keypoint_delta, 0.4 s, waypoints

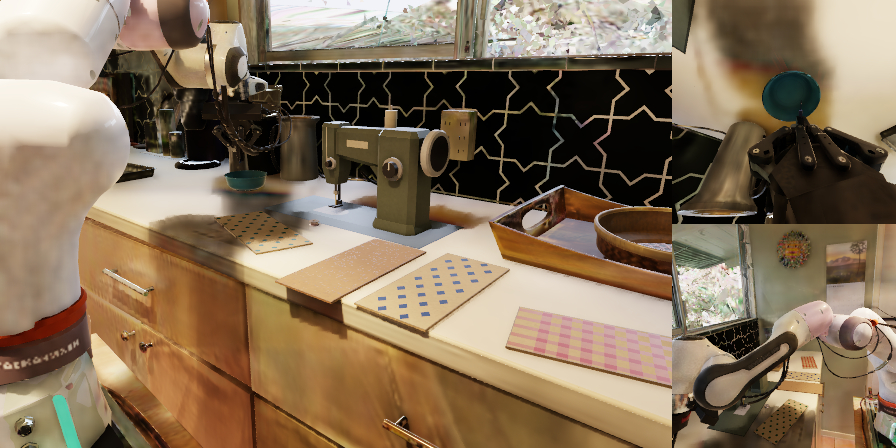R -259 204 1305, 0 95 32, -100 -1 3, 5. Camera 293, 0 29 96, 100 0 0

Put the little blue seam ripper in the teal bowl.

R497511501501501496512502496
